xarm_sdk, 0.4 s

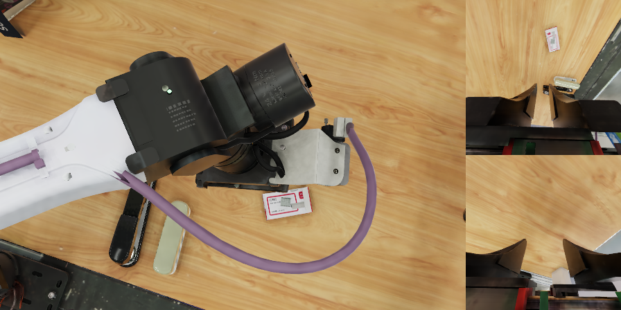R 310 -329 82, 30 16 -94, 47 -88 0, 82. L 244 27 162, 7 -33 -94, -97 -22 0, 27. Camera 155 -3 759, 16 6 -99, 32 -95 0
right.set_servo_cartesian([310.3, -328.5, 82.2, 179.8, -19.7, 28.3])
right.set_gripper_position(842)
left.set_servo_cartesian([244.5, 26.5, 162.0, 179.8, -20.0, -77.0])
left.set_gripper_position(281)

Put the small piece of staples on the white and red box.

finish()
